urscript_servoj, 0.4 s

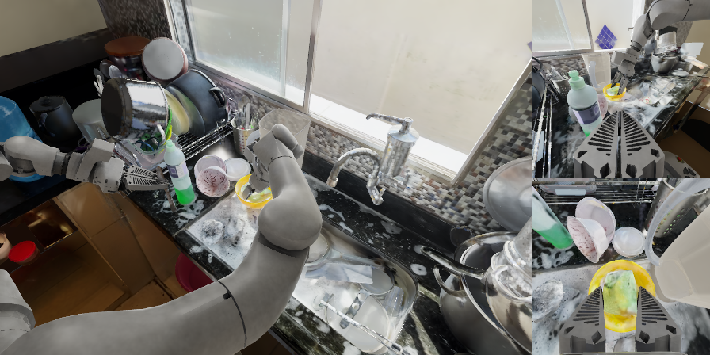R joints 25 -15 -86 -64 35 -45 44, 611 92 181, 13 42 -90, 98 -18 6, 81. L joints 108 32 -46 -145 -37 31 -39, 374 242 304, 69 -55 -47, -62 -79 0, 2. Camera 116 -378 930, 54 46 -71, 65 -76 0
servoj([0.4383, -0.2591, -1.5078, -1.1248, 0.6075, -0.7940, 0.7649]) # right
rq_move(83) # right
servoj([1.8855, 0.5599, -0.7965, -2.5357, -0.6440, 0.5429, -0.6801]) # left
rq_move(250) # left

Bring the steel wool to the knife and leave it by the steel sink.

servoj([0.4880, -0.2795, -1.4654, -1.2355, 0.6579, -0.9572, 0.7328]) # right
rq_move(80) # right
rq_move(255) # left
